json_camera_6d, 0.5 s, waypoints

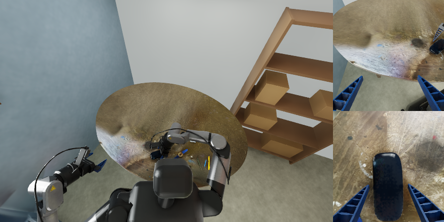R -49 318 1047, -37 66 65, -26 -75 61, 76. L -414 282 840, 32 -18 93, 92 29 -26, 101. Camera 1039, 0 -64 -77
{"right": {"position": [-0.049, 0.318, 1.047], "rotation": [-0.893, -0.055, -0.447, -0.261, -0.745, 0.614], "gripper": 0.076}, "left": {"position": [-0.414, 0.282, 0.840], "rotation": [0.218, -0.941, -0.260, 0.922, 0.286, -0.261], "gripper": 0.101}}

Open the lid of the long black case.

{"right": {"position": [-0.049, 0.319, 1.047], "rotation": [-0.893, -0.055, -0.446, -0.261, -0.745, 0.614], "gripper": 0.059}, "left": {"position": [-0.414, 0.282, 0.840], "rotation": [0.218, -0.941, -0.260, 0.922, 0.286, -0.261], "gripper": 0.101}}
